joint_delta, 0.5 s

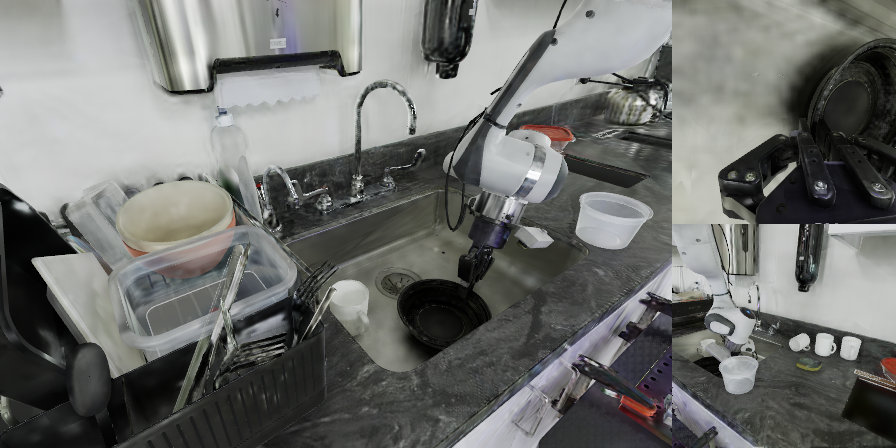R joints 11 30 0 -134 64 151 -59, 441 136 35, -7 42 -90, -14 89 43, 12. Camera 114 668 550, 73 -46 -51, -55 -84 -3

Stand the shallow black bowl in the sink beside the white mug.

R497503502503503501496540
